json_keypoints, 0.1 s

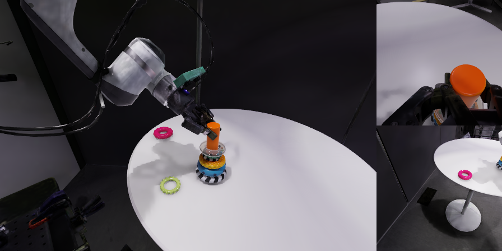R 606 -163 169, 28 -77 -57, -94 -35 0, 40. Camera 252 -417 428, 60 64 -48, 72 -69 -2
{"arm": {"points": [572.2, -71.0, 237.6, 634.1, -152.9, 168.7, 578.2, -173.5, 168.7]}}

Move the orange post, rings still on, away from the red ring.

{"arm": {"points": [574.1, -70.9, 237.9, 646.4, -149.7, 169.1, 567.3, -178.1, 169.8]}}
